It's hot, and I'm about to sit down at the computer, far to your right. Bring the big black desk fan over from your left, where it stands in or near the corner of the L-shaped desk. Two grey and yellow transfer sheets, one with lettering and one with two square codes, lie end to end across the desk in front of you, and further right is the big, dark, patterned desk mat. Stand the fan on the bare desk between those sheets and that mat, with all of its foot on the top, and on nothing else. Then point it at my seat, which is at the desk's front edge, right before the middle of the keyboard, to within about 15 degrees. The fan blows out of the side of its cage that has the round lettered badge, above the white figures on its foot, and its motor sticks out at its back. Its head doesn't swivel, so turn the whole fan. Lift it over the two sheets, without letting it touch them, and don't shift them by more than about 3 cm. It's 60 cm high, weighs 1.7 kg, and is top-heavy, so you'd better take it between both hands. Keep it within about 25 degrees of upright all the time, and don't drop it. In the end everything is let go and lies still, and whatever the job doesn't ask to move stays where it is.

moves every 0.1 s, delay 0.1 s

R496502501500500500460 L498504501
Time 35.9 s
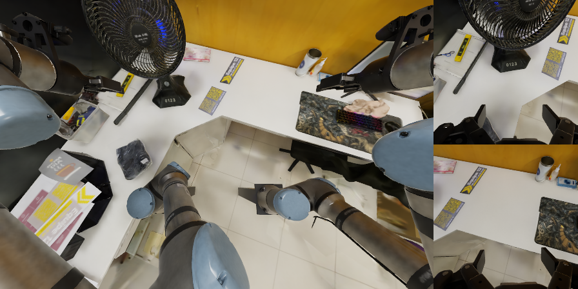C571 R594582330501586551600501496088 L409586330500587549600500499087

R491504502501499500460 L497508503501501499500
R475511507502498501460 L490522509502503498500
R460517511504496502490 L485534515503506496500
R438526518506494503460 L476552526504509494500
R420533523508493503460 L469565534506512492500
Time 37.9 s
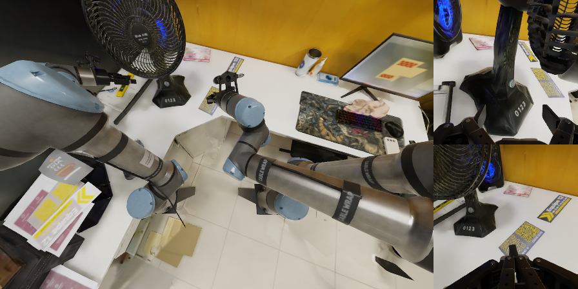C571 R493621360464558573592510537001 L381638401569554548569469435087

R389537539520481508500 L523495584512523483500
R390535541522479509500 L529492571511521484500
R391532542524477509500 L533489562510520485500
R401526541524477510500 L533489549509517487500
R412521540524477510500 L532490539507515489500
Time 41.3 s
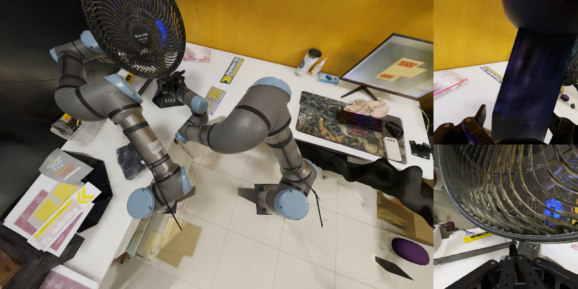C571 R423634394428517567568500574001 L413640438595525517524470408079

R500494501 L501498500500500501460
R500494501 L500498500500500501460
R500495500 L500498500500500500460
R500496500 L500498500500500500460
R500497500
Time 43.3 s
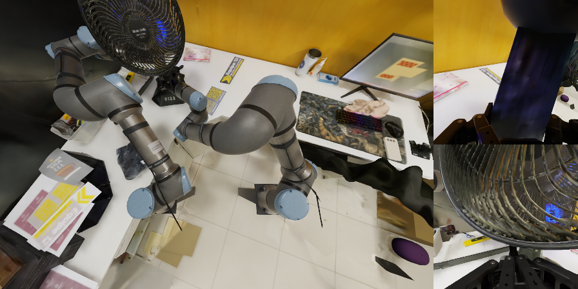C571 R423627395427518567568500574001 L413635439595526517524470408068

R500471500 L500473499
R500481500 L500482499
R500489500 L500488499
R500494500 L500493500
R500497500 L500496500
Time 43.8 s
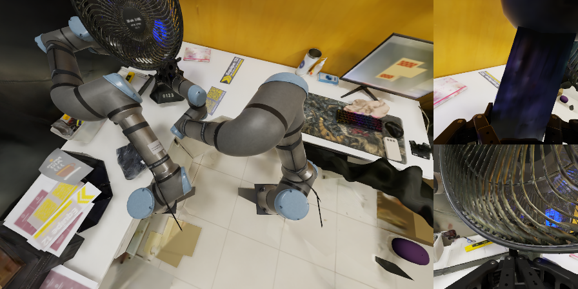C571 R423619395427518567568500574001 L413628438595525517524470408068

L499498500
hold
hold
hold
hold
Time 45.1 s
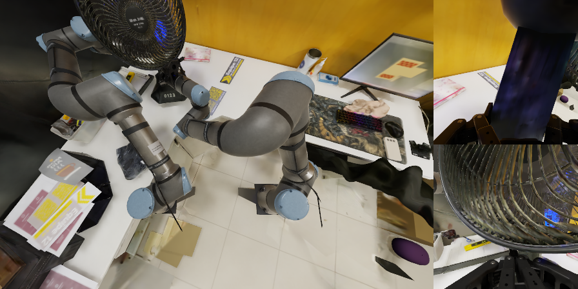C571 R428618394428518567568500574001 L418628438595526517525470408068

R577500490 L576500490500499500490
R588501489 L586500488500498500490
R595501488500501500500 L592500487500497500490
R595500488 L591499486500496500490
R593500488 L588499486500496500490
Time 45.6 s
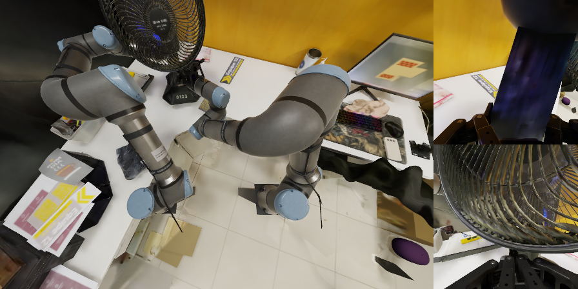C571 R451618392428518567568500573001 L440628435595526518526470408068

R585500489500502500500 L581499487500495499490
R579500490 L574499488500495499490
R572500491 L567498489500495499490
R567499492500502500500 L562498490501495499490
R564499493 L558498490501495499490
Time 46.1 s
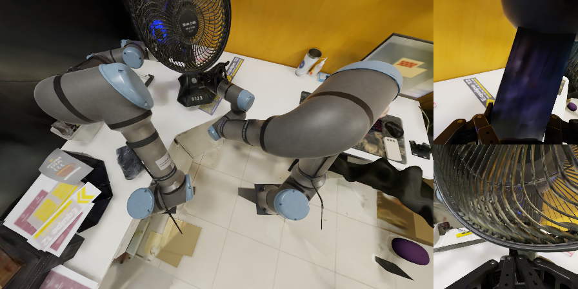C571 R476619389429518568569500572001 L463628432594527523531470410068

R561499494 L555498491501495499490
R560499494500502500500 L554498490500495499490
R560499494 L554498490500495499490
R563499495500503501500 L556498490500494500490
R565500495 L557500490500494500490
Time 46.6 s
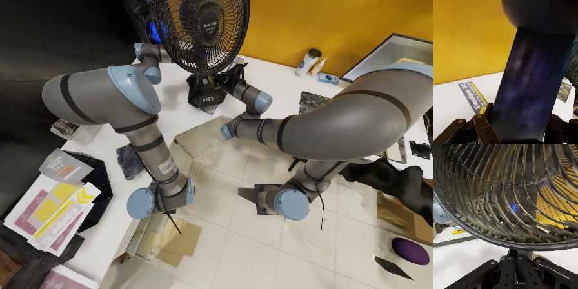C571 R495618387430518569570500571001 L479627430592526528536470411068

R573501495500503500500 L563501490500492500490
R580501494500503500500 L569501489500491499490
R589501494500504500500 L576501488500490499490
R596501494500504500500 L581501486500489499490
R601500494500505500500 L585501485500488499490
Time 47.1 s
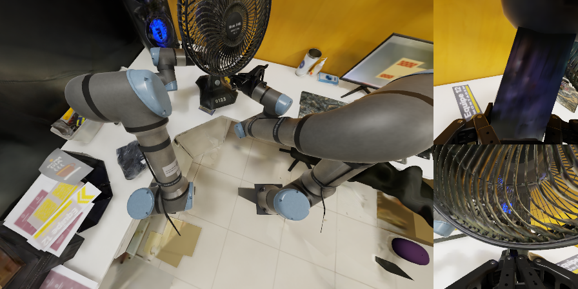C571 R517618386432518572573500569001 L499627427589527536543470415068

R603500495500505500500 L587501485500487499490
R605500495500505500500 L588501485500486499490
R605500496500505500500 L588501485500485499490
R606500496500506500500 L588501484500485499490
R606500496500506500500 L588501484500485499490
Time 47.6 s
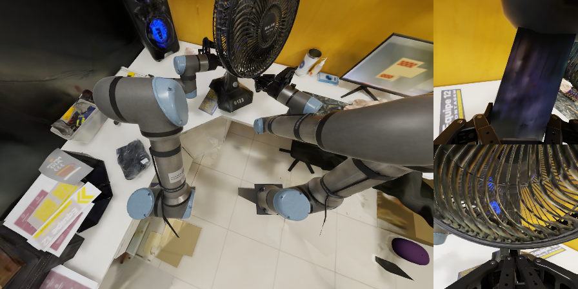C571 R549619386436518575576500565001 L524628423584527548555470422068

R606501497500507500500 L589502484501486499490
R606503497500507500500 L589503484501486499490
R604506498500507500500 L589506484501486499490
R602510498500507500500 L587510484501487500490
R593515498500507500500 L581514484500488500490
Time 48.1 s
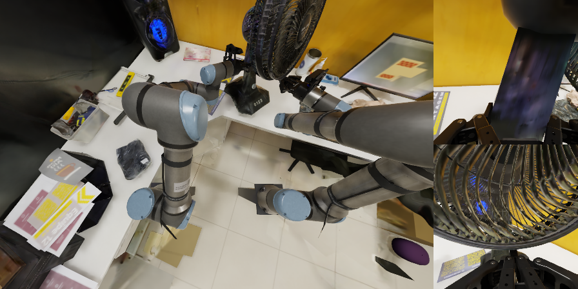C571 R580619385442518579581500559001 L551628419575526560566470431068

R585519497500506500500 L575518485500490500490
R570522497500505500500 L563521487500492500490
R558524498500504500500 L552522489500494500490
R542524498500503500500 L538521492501496500490
R529523499 L527520494501497499490
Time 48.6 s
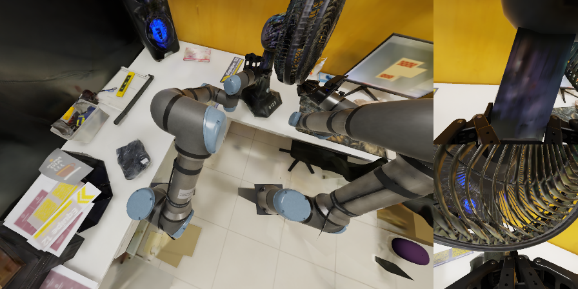C571 R604625385447518583584500554001 L572634416569527567573470438068

R518520499 L517517496
R510517500 L510514498
R505514500 L506511499
R502511500 L503508499
R501509500 L502506499
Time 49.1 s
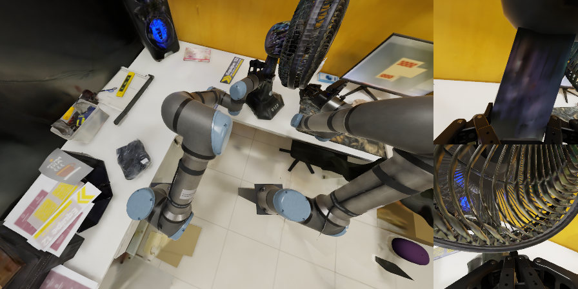C571 R610630385448518584585500553001 L577639415567527569574470440068

R501507500 L502504499
R500505500 L501502499
R500504500 L501501499
R500503500
R500502500
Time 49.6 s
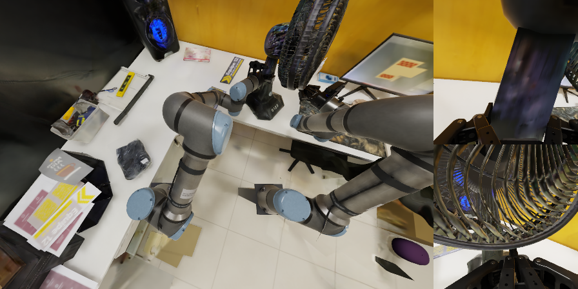C571 R610632385448518584585500553001 L577640415567526569574470440068

hold
hold
hold
hold
hold
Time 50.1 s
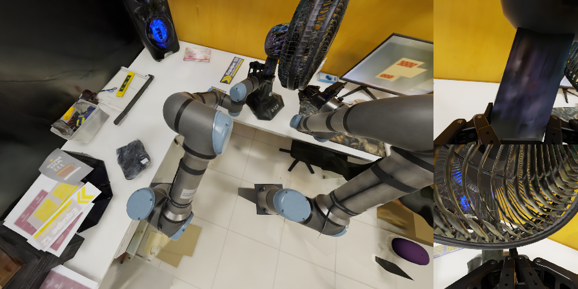C571 R610632385448518584585500553001 L577640414568526569574470439068

hold
R500502500 L500502500500500501520
R500505500 L500503500500500501520
R501507498 L498502498500500501520
R502508496 L496502497499500500520
R507509490 L489500490499500500514
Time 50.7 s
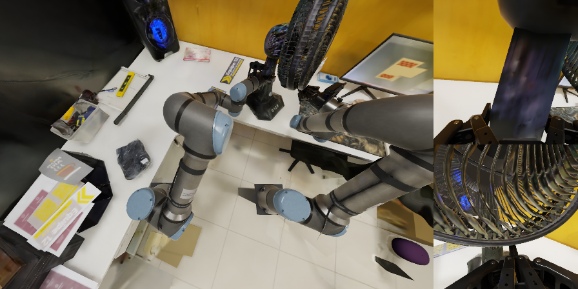C571 R610633385448518584585500553001 L577640414567526569574470439081

R512509484 L482496483
R520508475 L472492474
R526507469 L464490466
R531505464 L458488460
R534504461 L454487456
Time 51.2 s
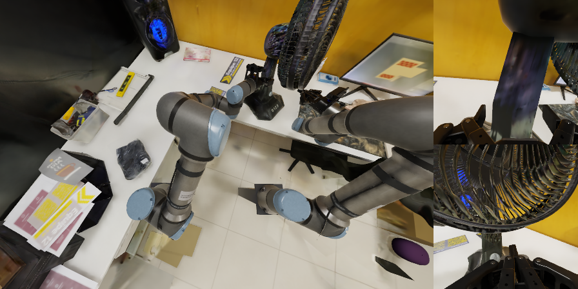C571 R615635379448517584585500553001 L572639408568526569573470439088

R532503463 L457488458
R530501466 L460489462
R523499474 L469492470
R517499481 L477494478
R510499488 L485497487
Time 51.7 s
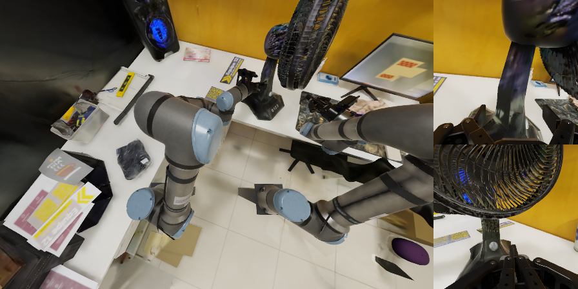C571 R624636369448518584585500553001 L560636396568526569573470439088

R505499493 L491498493
R502499496 L494499497
R501499498 L496499499
L497500499
L498500500
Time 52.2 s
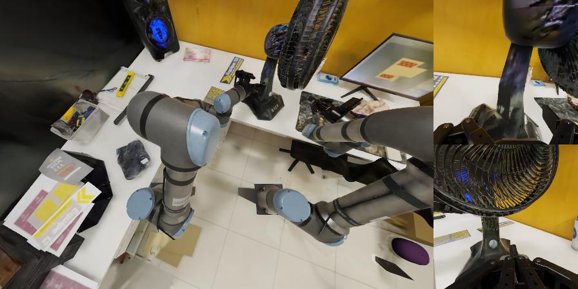C571 R626636367448518584585500553001 L557635394568526569573470439088

hold
hold
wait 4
R500500500500501500540
R500500500500501500540
R500500500500501500540
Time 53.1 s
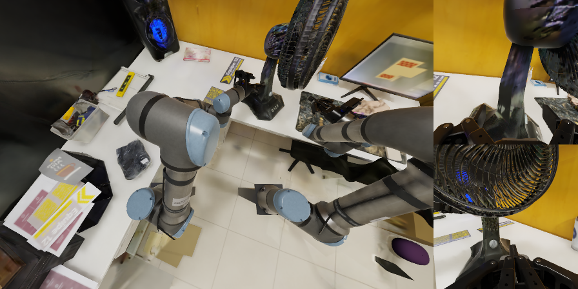C571 R626636367448518584585500553001 L557635394567526569574470439088

R500500500500500500540
R500500500500500500540
R500500500500500500540
R500500500500500500540
R500500500500500500540
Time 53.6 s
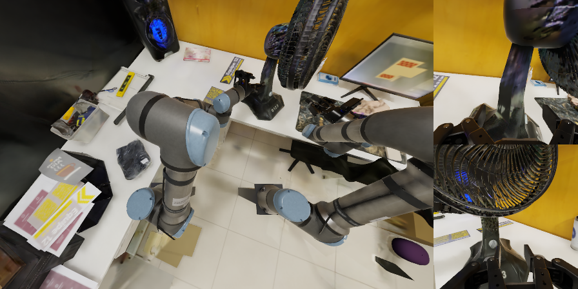C571 R626636367449518584585500552044 L557635394567526569574470439088

R500500500500500500540
R500500500500500500527
R500500500500500500513
R500500500500500500507
hold
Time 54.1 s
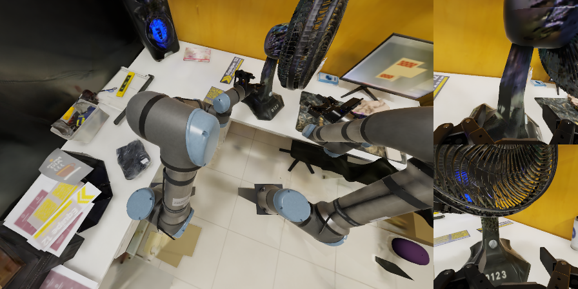C571 R626636367449518584585500552086 L557635394567526569574470439088

hold
hold
hold
hold
hold
